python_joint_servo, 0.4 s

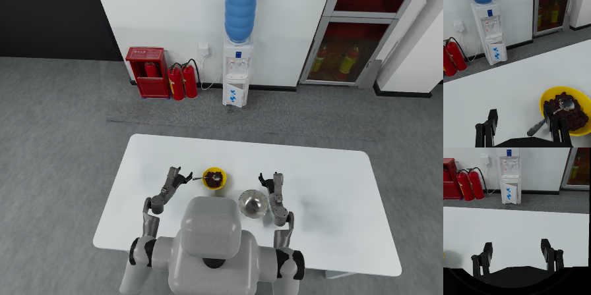R joints -21 9 4 -120 8 25 7, 468 -237 223, 95 12 -27, 14 -99 2, 72. L joints 19 19 -3 -114 -15 23 -17, 469 210 184, 89 -33 -31, -35 -94 0, 67. Camera -123 -23 1349, 55 3 -83, 8 -100 1
right.servo_j([-0.369, 0.166, 0.070, -2.091, 0.131, 0.444, 0.122])
right.gripper.move(0.072)
left.servo_j([0.326, 0.339, -0.061, -1.996, -0.260, 0.401, -0.291])
left.gripper.move(0.067)

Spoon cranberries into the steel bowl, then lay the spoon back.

left.servo_j([0.184, 0.540, -0.032, -1.733, -0.312, 0.261, -0.626])
left.gripper.move(0.055)
